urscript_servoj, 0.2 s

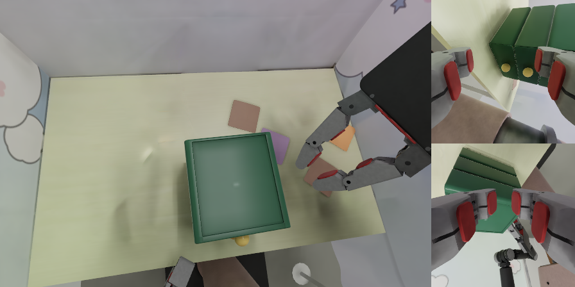R joints -24 102 -116 74 68 -125 -44, 313 -123 271, -32 41 -85, -90 -41 14, 31. L joints -95 -94 -72 -93 25 147 119, 141 135 91, 75 -51 -43, 36 -24 90, 106. Camera 285 102 629, 26 -14 -95, -11 -99 12
servoj([-0.4153, 1.7757, -2.0278, 1.2914, 1.1875, -2.1873, -0.7757]) # right
rq_move(180) # right
servoj([-1.6567, -1.6493, -1.2575, -1.6210, 0.4371, 2.5707, 2.0797]) # left
rq_move(0) # left

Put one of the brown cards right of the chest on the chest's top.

rq_move(158) # right
servoj([-1.6382, -1.6379, -1.2794, -1.6141, 0.4678, 2.5659, 2.1088]) # left
rq_move(1) # left
